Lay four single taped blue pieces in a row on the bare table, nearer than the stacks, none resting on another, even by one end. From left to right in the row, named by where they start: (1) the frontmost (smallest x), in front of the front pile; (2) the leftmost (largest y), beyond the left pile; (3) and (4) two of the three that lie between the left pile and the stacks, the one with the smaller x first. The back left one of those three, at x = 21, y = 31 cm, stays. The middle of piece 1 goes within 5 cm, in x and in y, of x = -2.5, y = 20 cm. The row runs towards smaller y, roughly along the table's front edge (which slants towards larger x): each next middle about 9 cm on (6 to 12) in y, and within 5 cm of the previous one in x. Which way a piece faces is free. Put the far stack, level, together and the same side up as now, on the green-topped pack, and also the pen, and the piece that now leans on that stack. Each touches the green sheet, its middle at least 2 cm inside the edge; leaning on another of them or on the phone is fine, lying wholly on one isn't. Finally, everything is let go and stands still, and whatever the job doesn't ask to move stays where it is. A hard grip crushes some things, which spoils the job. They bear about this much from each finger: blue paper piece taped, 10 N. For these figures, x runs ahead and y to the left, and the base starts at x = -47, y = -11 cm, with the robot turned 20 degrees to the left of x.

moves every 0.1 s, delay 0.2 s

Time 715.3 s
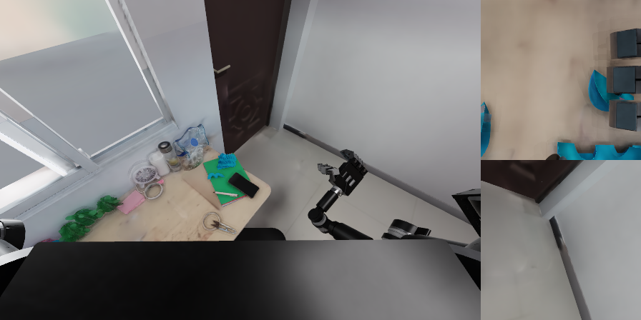C554 R616683372481575564403493478114e613646263 L336696203525597494403525492056e348601199 E500554

L496497501499496498488
L491494501498493497488
L475496503496485495500
L462499505494476492500
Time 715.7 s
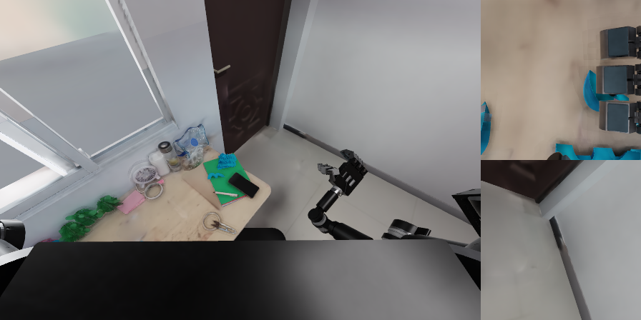C554 R616683372481575564403493478114e613646263 L334695203528596493405527487043e343598203 E500554

L469504504495480494500
L479509502496487496500
L489513501498493498500
L497514500
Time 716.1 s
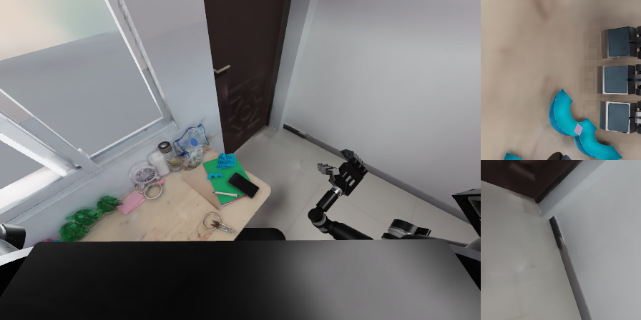C554 R616683372481575564403493478114e613646263 L322696203537593495414532461043e332594211 E500554

L503512501500500500485
L504510502500500500485
L505511501500500499487
L506513501500500500485
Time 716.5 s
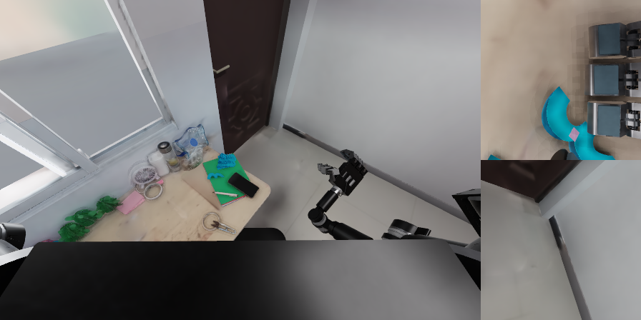C554 R616683372481575564403493478114e613646263 L321701204538592496416533456028e332596212 E500554

L503511501
L501507500
L503503494500499499500
L506501488499498499500
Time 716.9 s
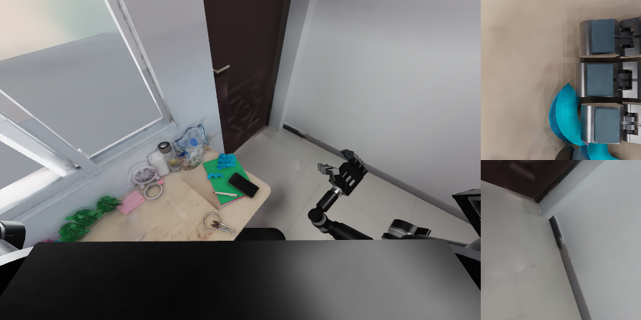C554 R616683372481575564403493478114e613646263 L322705204538592496416533456012e334599211 E500554

L512500477498497499500
L517500469497495498500
L519500465496494498500
L519499465497494498500
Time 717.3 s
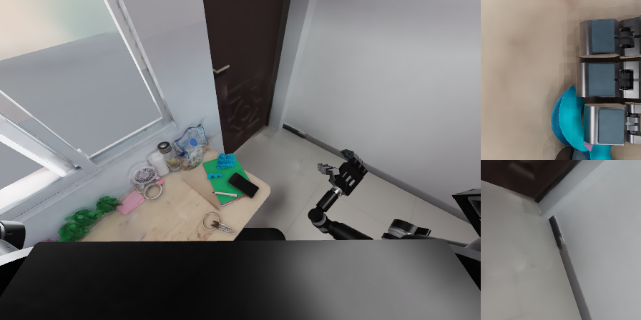C554 R616683372481575564403493478114e613646263 L327706196540591497419534452012e338599207 E500554

L519499465497493498500
L520499466497492498500
L521500467497491498500
L522500467497490498500
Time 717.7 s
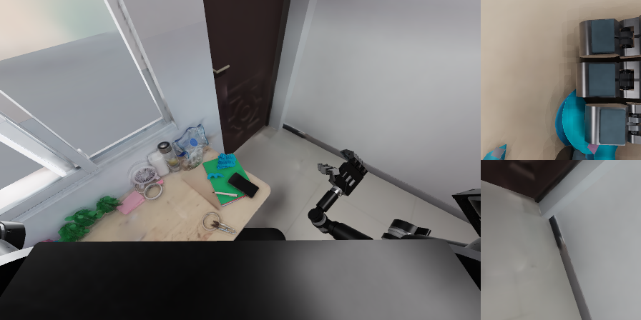C554 R616683372481575564403493478114e613646263 L334706184543590497425534444012e343598201 E500554

L525499470498490498500
L528499472498491499500
L530500476499491499500
L532500480499491499500
